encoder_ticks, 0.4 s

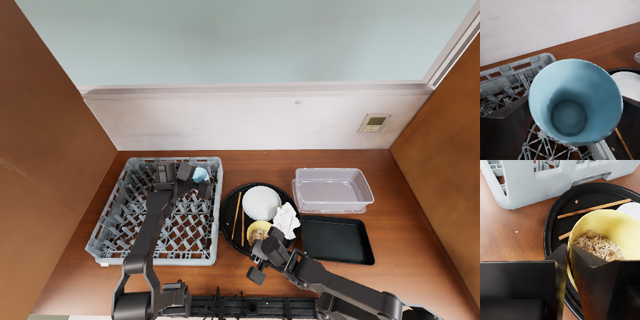R joints 57 59 26 -10 6 -10, 176 -9 107, 48 54 -69, 85 -49 20, 2. L joints 5 79 63 -23 23 17, 402 214 236, 74 -33 -58, -40 -92 1, 73. Camera -58 19 899, 64 4 -77, 3 -100 -3
2701,2722,2343,1931,2121,1934,2,2101,2946,2763,1787,2307,2240,73

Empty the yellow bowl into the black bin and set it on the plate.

2707,2656,2376,1831,2126,1938,0,2101,2946,2763,1787,2307,2240,67
